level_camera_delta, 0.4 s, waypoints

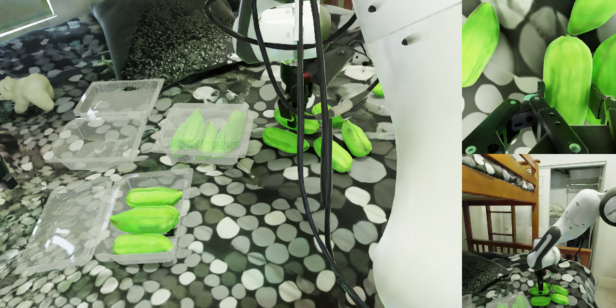R 97 665 846, 0 100 -1, -56 -1 -83, 47. Camera 724, -7 67 74, 100 10 0

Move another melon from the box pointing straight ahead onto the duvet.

R498510510502499502510
